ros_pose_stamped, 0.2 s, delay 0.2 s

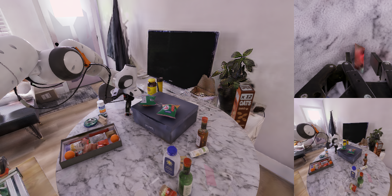R 698 256 19, -11 14 -98, 76 65 0, 38. Camera 150 -427 588, 66 59 -47, 64 -76 -6
pose: {position: {x: 0.6978, y: 0.2557, z: 0.0186}, orientation: {x: -0.418, y: -0.904, z: -0.038, w: 0.079}}
gripper: {position: 0.0384}

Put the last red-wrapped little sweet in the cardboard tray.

pose: {position: {x: 0.6987, y: 0.2579, z: 0.0156}, orientation: {x: -0.423, y: -0.902, z: -0.036, w: 0.080}}
gripper: {position: 0.0386}
